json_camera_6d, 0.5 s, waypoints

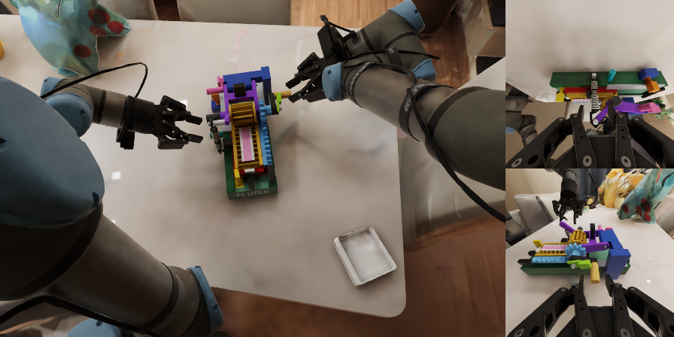R 104 -205 832, -77 37 53, -10 -88 47, 44. L -135 -95 771, 86 16 49, -10 -88 47, 52. Camera 758, -8 -46 -88
{"right": {"position": [0.104, -0.205, 0.832], "rotation": [-0.635, -0.305, -0.710, -0.101, -0.878, 0.467], "gripper": 0.044}, "left": {"position": [-0.135, -0.095, 0.771], "rotation": [-0.507, 0.452, 0.734, -0.100, -0.877, 0.471], "gripper": 0.052}}

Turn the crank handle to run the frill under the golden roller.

{"right": {"position": [0.093, -0.200, 0.838], "rotation": [-0.636, -0.304, -0.710, -0.101, -0.878, 0.467], "gripper": 0.044}, "left": {"position": [-0.135, -0.095, 0.771], "rotation": [-0.507, 0.453, 0.734, -0.100, -0.876, 0.472], "gripper": 0.052}}
